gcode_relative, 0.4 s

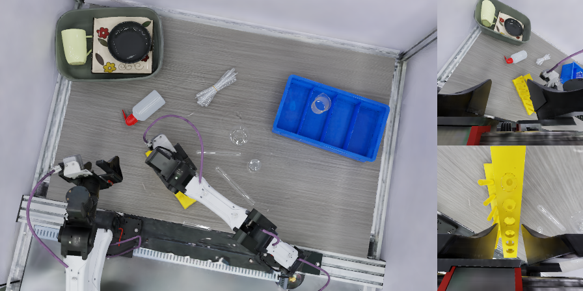R 216 115 81, 23 24 -94, 72 -69 0, 56. L 194 323 237, 88 17 -43, 34 -88 33, 86. Camera 147 -22 1526, 12 1 -99, 18 -98 1

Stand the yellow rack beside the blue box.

T1 G91 G1 X-1.6 Y1.2 Z0.1 A0.0 B0.0 C0.0 S56.1
